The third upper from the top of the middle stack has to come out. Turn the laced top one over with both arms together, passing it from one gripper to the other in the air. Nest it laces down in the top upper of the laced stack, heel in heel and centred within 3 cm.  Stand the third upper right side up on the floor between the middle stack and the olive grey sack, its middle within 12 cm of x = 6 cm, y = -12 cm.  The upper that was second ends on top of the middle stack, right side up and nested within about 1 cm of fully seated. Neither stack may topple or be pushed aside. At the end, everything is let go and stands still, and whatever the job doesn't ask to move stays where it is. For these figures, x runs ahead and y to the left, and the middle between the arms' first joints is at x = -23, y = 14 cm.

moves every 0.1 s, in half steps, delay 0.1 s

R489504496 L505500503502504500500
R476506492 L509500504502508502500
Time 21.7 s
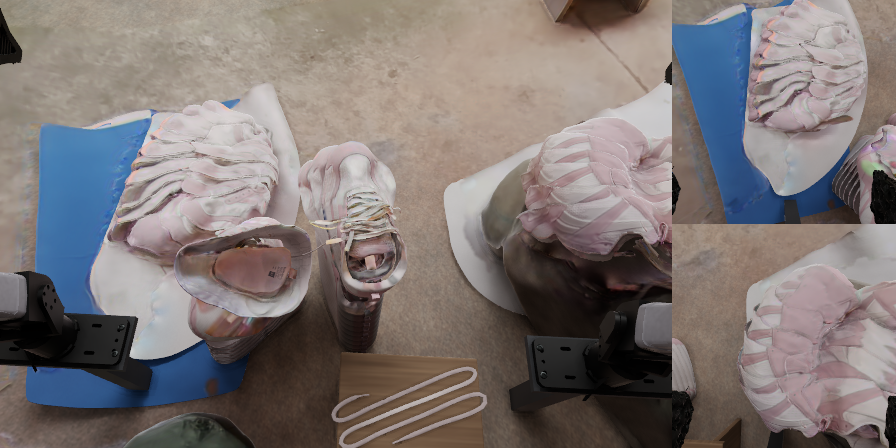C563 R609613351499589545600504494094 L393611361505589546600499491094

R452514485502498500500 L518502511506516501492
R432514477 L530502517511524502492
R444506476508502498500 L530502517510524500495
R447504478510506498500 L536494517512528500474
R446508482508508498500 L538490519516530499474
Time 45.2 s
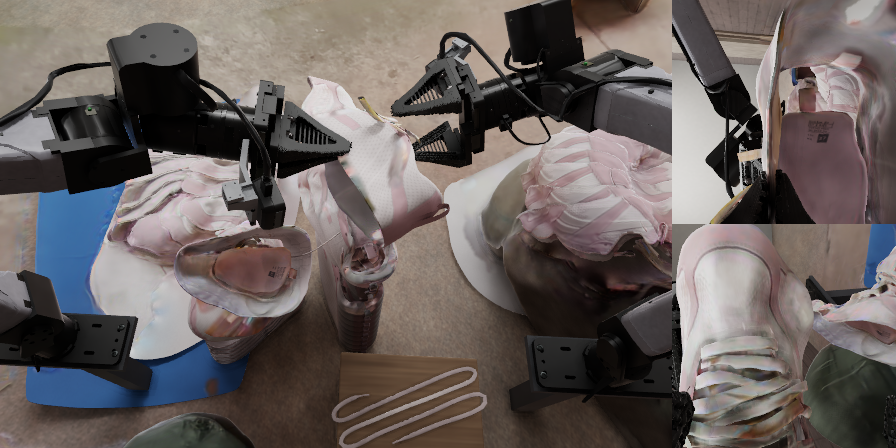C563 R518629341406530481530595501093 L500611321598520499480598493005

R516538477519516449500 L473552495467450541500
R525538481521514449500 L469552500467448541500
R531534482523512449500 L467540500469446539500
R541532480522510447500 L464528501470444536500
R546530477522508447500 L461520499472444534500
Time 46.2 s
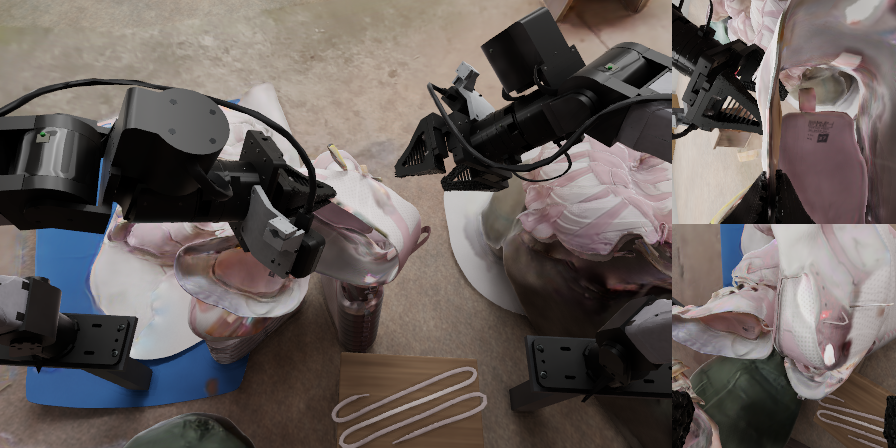C563 R529642333440580503579558517093 L497617310578555531466578448005

R582506480526498446500 L453562497474444546500
R586500479526496446500 L449558498476444545500
R590496480526494446500 L446556496478446545500
R592490482526494446500 L442558495479446547500
R597486483526492446500 L438558494479446547500
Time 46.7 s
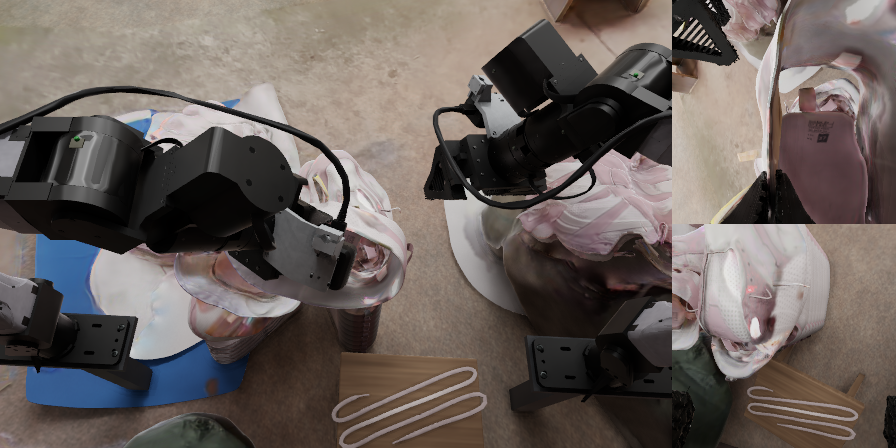C563 R541642329466593514592530527093 L496623306558573537470561427005

R599482485526490444500 L435558492479446549500
R597478487526490446500 L433554493481450549500
R577482489520492457500 L436544498490460541500
R571482490517494462500 L433548503490462543500
R566482493515494464500 L434548505488464543500
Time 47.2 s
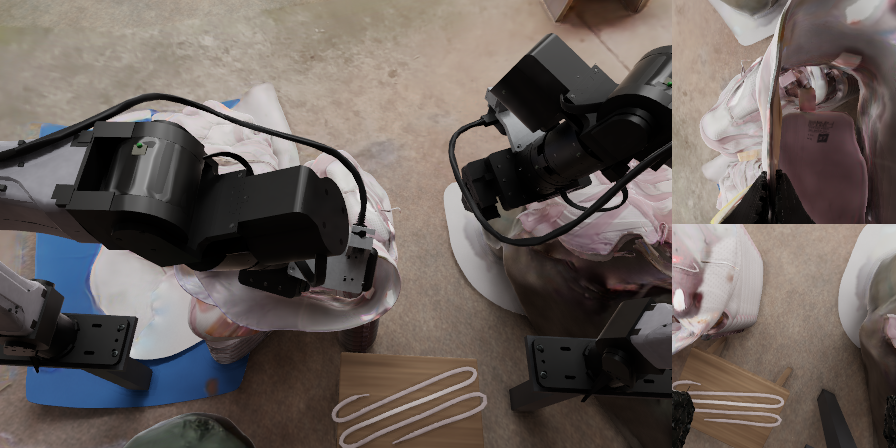C563 R553640327488596525594503535093 L493629303537585537481546413005

R558480493514496469500 L442544505490468541500
R548482495511496475500 L442544507489472539500
R540484496511498482500 L440540508491478536500
R536486495507498484500 L441536511492480534500
R532486496508498486500 L444534515494482534500
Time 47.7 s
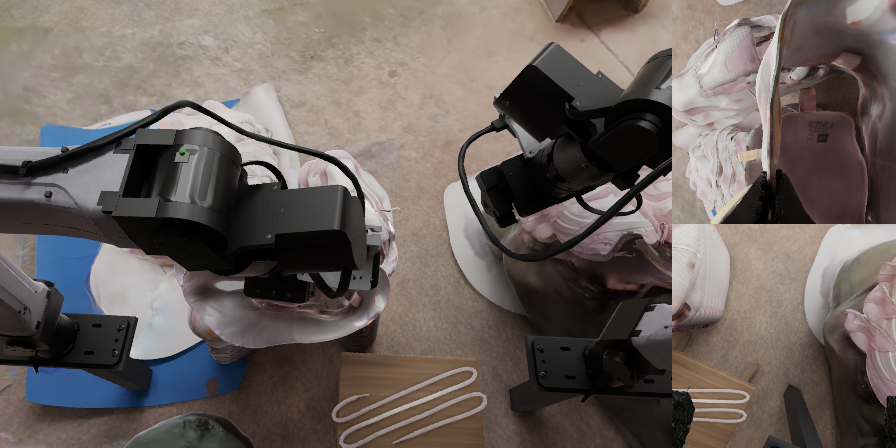C563 R558638327498595530592490537093 L491633302525591534490538408005

R527488495506498489500 L448530514496484531500
R524488495506500491500 L450532514496486531500
R521488494504500491500 L450530516496486531500
R521490494504500491500 L450530516496488531500
R520490496505500493500 L450526514498490531500
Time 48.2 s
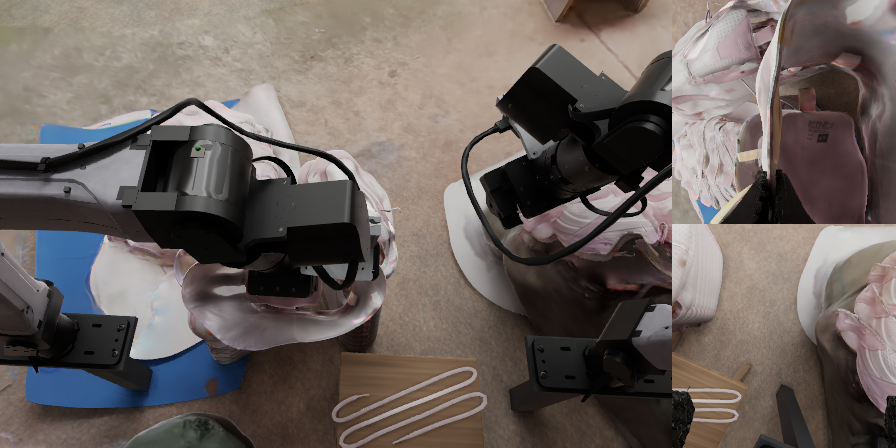C563 R560638327500595531592487538093 L491636304521592532495534406005

R518490497503500495500 L451522510500492531500
R512494498 L451520508499494529500
R506498499 L453518507499494529500
L453518507501496528500
L453518509501496528500
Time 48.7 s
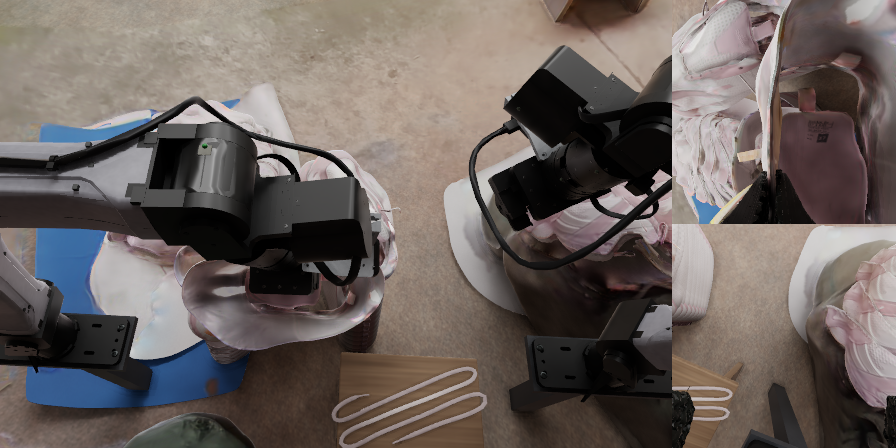C563 R562637326502595532591485538093 L491637304519593532495533406005

L455516509501496526500
L459510508500496522500
L464502505501498518500
L470500502501500514500
L476502501502500512500
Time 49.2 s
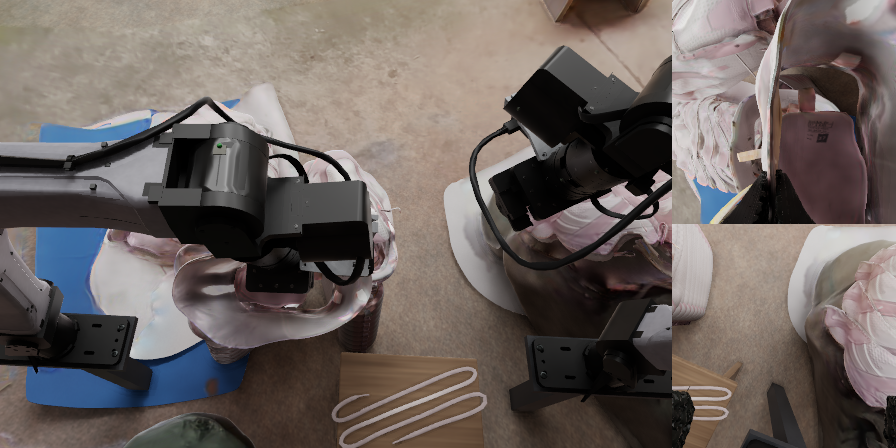C563 R562637326502595532591485538093 L487638305511594532495533406005

L484502499502500508500
L492502500
hold
hold
hold
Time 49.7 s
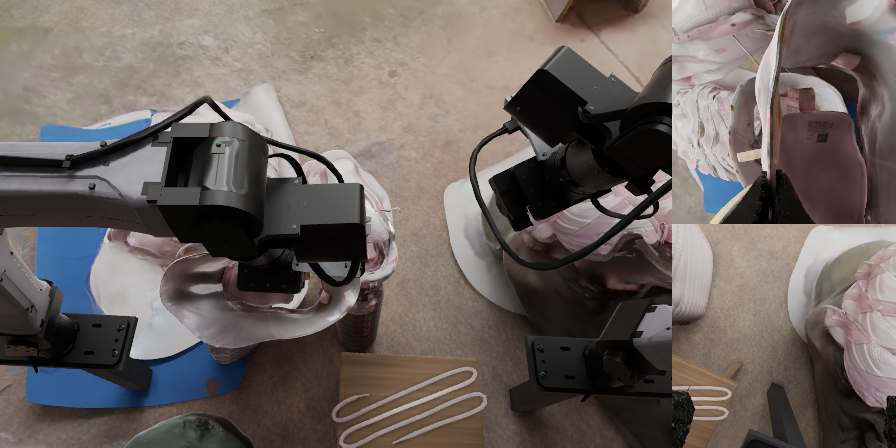C563 R562637326502595532591485538093 L485639305507594532494533406005

hold
L499506506500500502500
L496514511501500504500
L490530522500502508500
L485544536498502513500
L480560545496502513500
L484566544496504509500
L490566534497506505500
L497556527498508498500
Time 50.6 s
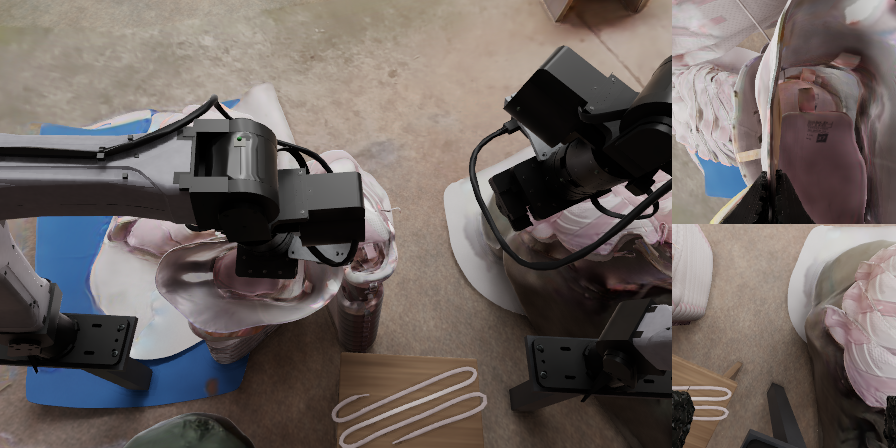C563 R562637326502595532591485538093 L480649313496595532493532405005

L505534515497508493500
L505526515498506490500
L505518515498506488500
L501518514498506490500
L500512512498506490500
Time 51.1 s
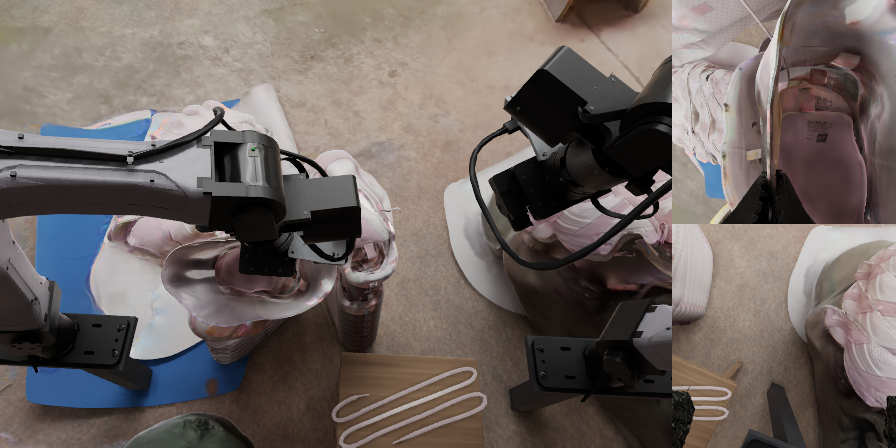C563 R562637326502595532591485538093 L479657317495595532492531405005

L500506508498506490500
L499504506496506491500
L497504507496506491500
L499504504496504491500
L499502504496504491500
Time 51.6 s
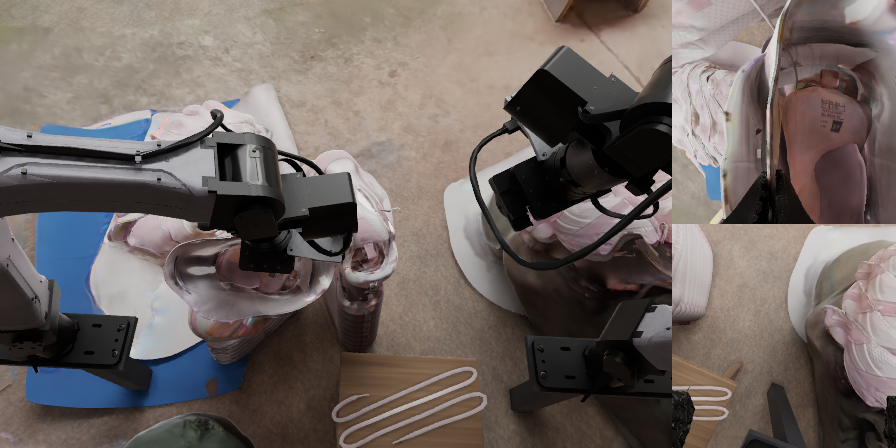C563 R562637326502595532591485538093 L478660319495595532492532406005

L500498500496504491500
L500498500496504491500
L500498500496504491500
L500498498497504493500
L500498498497504493500
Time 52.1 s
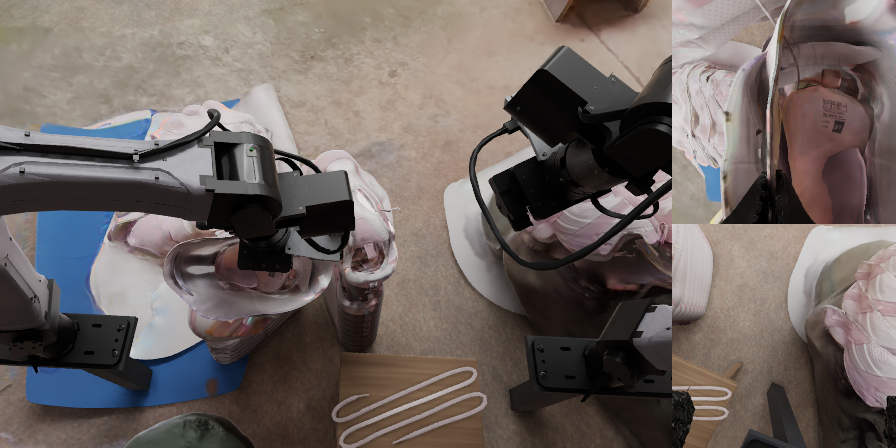C563 R562637326502595532591485538093 L478660319496595532492532405005

L500498498497504493500
L500498498497504493500
L502500498497504494500
hold
hold
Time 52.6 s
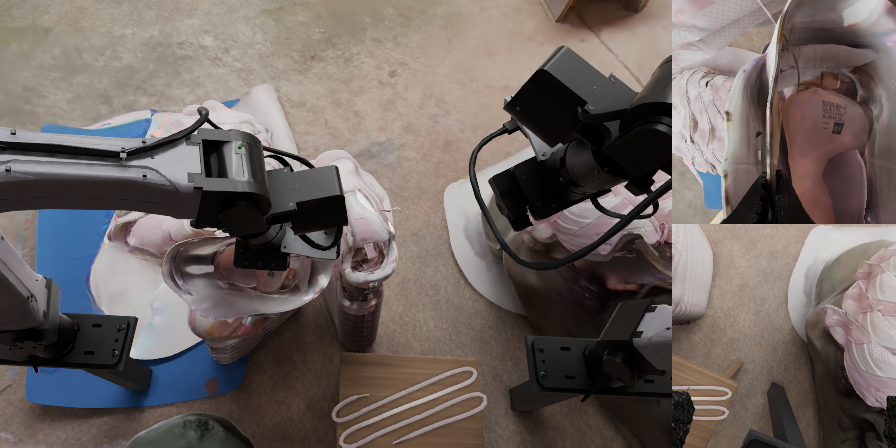C563 R562637326502595532591485538093 L477660319500595531492531405005

hold
hold
L502500500500500500517
L500500500500500500517
L500498500500500500511
hold
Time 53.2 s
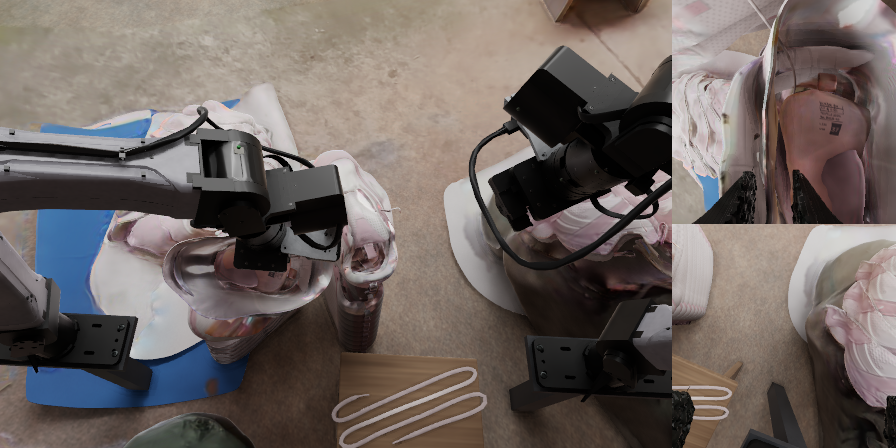C563 R562637326502595532591485538093 L478660319500595530490530405020

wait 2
L502492498
L503484495
L510466488
L515446481
L518426476
L512420469500496502500
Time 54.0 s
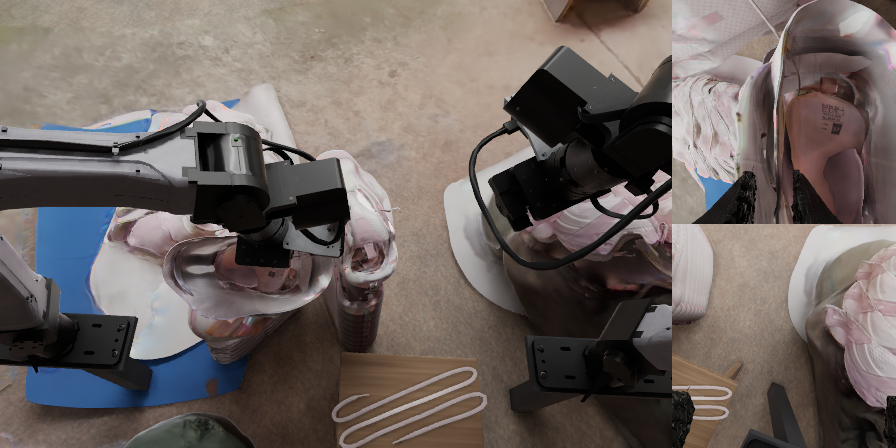C563 R562637326502595532591485538093 L481653318504595531491531405020

L503428483501488504500
L496440501499482504500
L492460534500472502500
L492472554500466498500
L492488553500470500500
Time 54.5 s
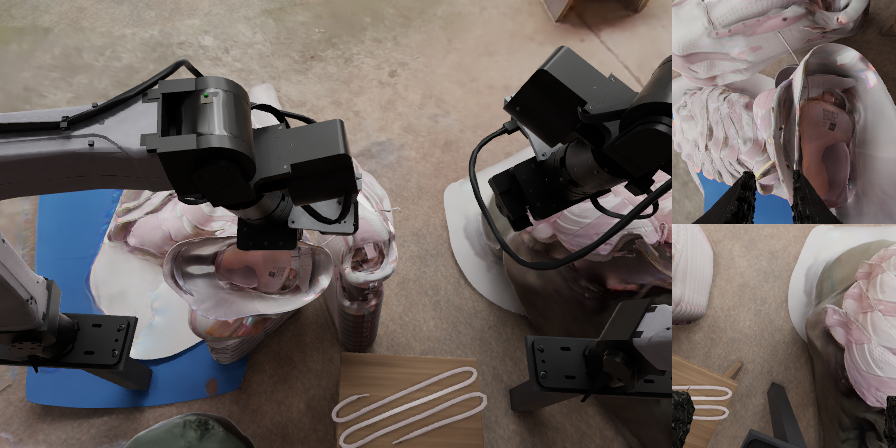C563 R562637326502595532591485538093 L484638319510594532502532405020

L500492551499468496500
L509494545500464492500
L519500537500456488527
L524506530499450486527
L530514517499446486540
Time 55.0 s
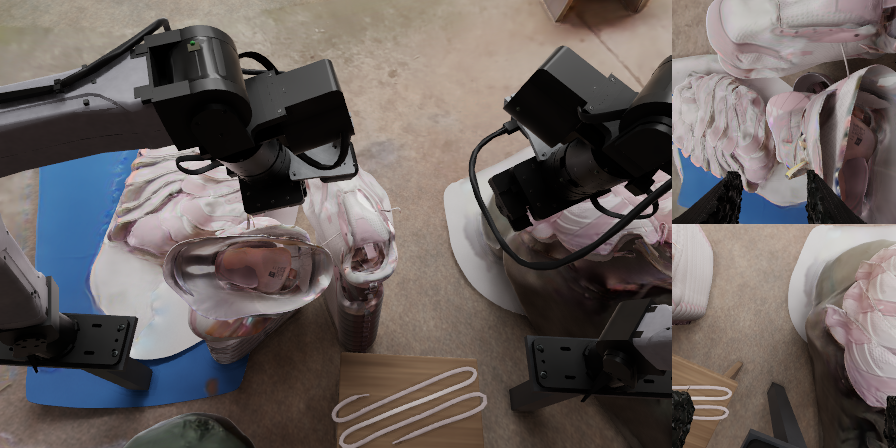C563 R562637326502595532591485538093 L485634328511593534525530408047

L532516508499444486536
L534516506501442484535
L533516504501442484517
L535516501503442483507
L536516499503442483500
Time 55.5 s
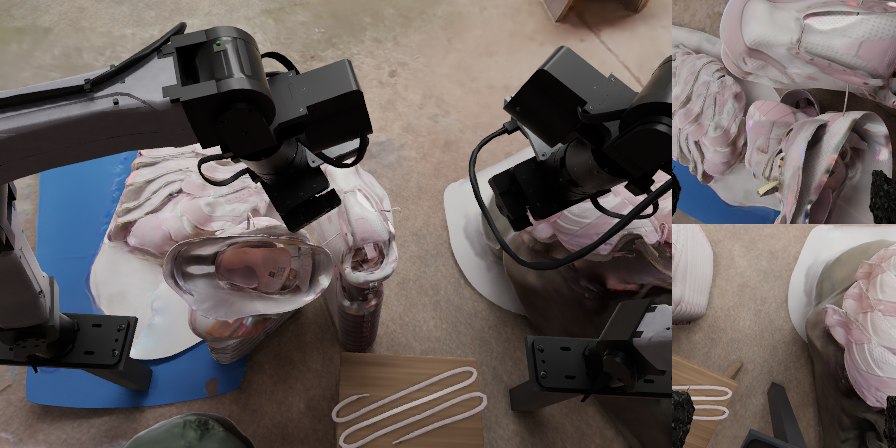C563 R562637326502595532591485538093 L489636329510593534556523421093

L536518499503442483500
L535518501505442483500
L533518502505442483500
L535518499505442483500
L535518499504442481500
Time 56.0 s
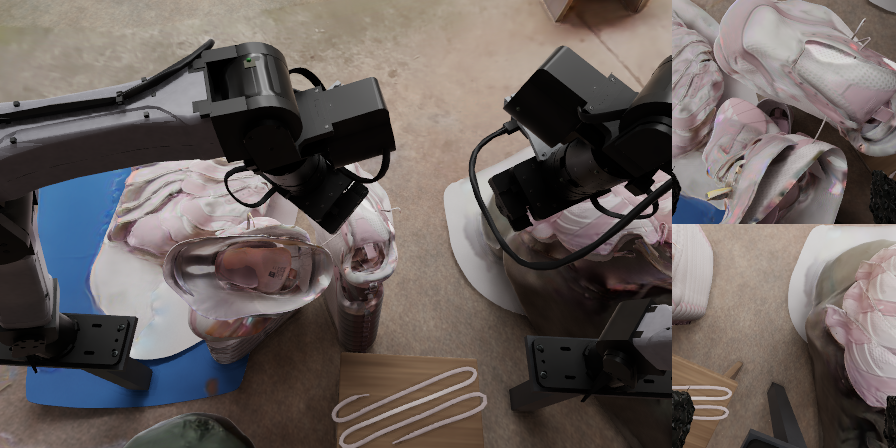C563 R562637326502595532591485538093 L495637328510593536581514442093

L535520499504442481500
L535520499506442480500
L536520499506444480500
L536522499506444480500
L535522499506444480500
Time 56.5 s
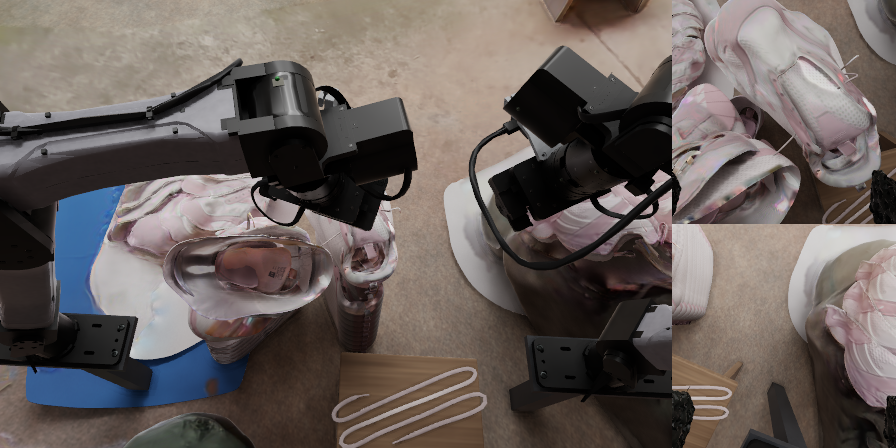C563 R562637326502595532591485538093 L500639327510592539596502471093

L535522499506442478500
L534522497506444478500
L527520501507458484500
L525520501508462486500
L525518503508464486500
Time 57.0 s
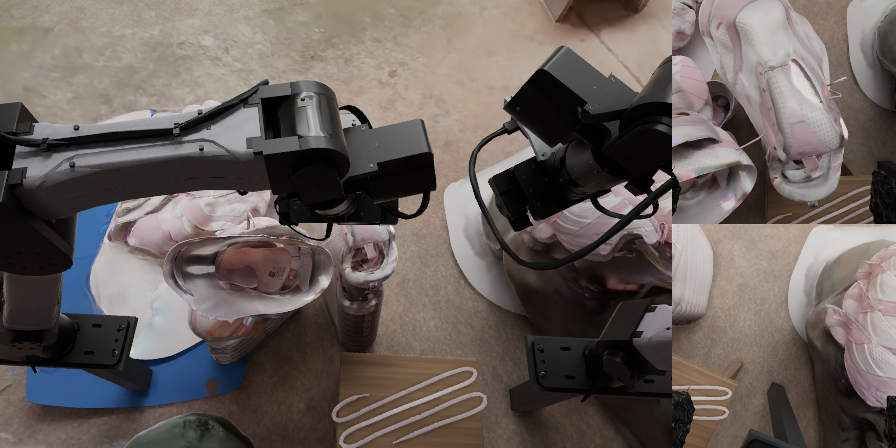C563 R562637326502595532591485538093 L503641326510591541599490498093

L529520502508464486500
L533520500508464486500
L531522500508464486500
L525520501508470490500
L521518502509476492500
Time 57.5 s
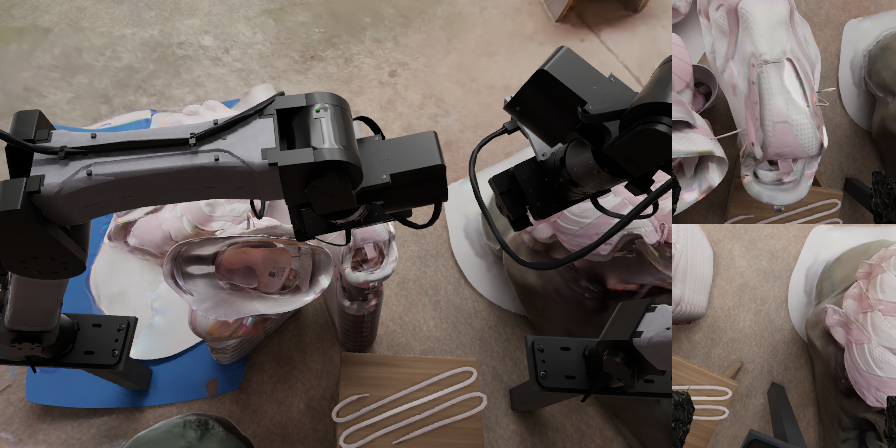C563 R562637326502595532591485538093 L506642325511590542597481517093

L519516504509480494500
L517516505507486497500
L515516505508490500500
L515516505509494502500
L515516505509494502500
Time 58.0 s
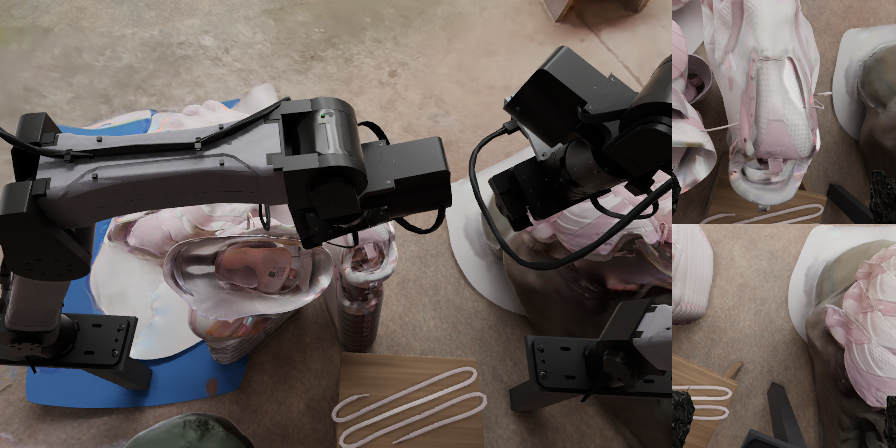C563 R562637326502595532591485538093 L507642325511590543594477524093

L513516504509496502500
L509516502507498503500
L505508503
L503502504
hold
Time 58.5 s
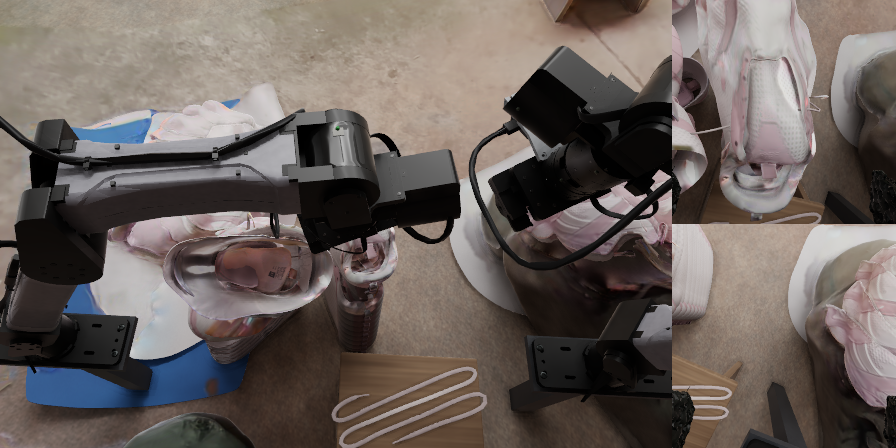C563 R562637326502595532591485538093 L509644325510588546594477524093

hold
hold
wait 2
L501508504498500502500
L502518508497498505500
L501542518494498509500
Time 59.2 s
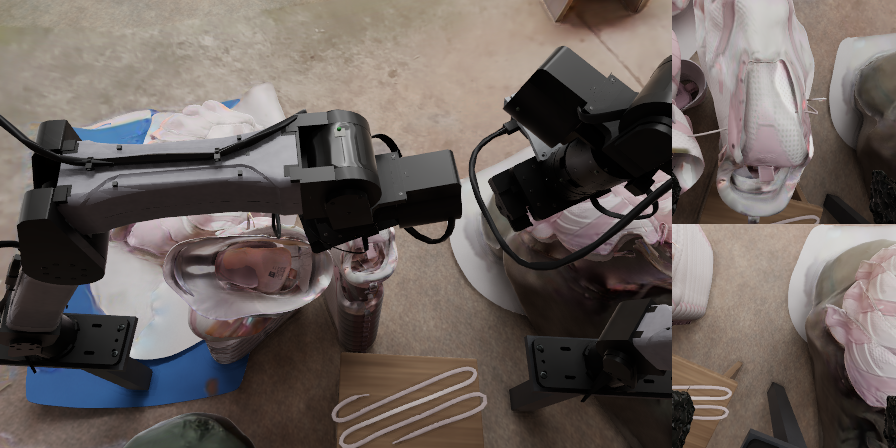C563 R562637326502595532591485538093 L510644326509588547594477525093

L501564526491496514500
L498578533487496517500
L497578537487496515500
L497556527488500511500
L499544516489502504500
